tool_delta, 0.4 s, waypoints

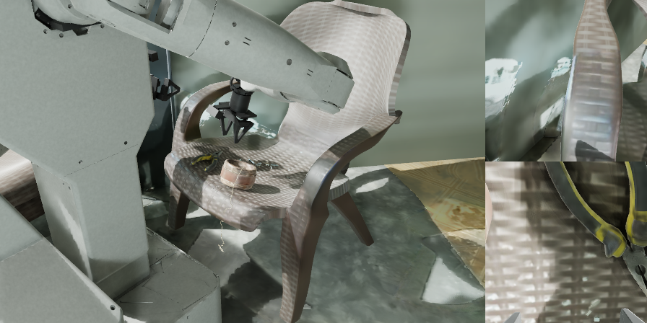R -37 645 1244, -24 97 -5, -65 -12 75, 50. L -240 536 1371, 61 33 72, 76 0 -65, 89. Camera 808, 0 51 86, 100 0 0

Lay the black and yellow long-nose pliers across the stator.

R507535499491499447502
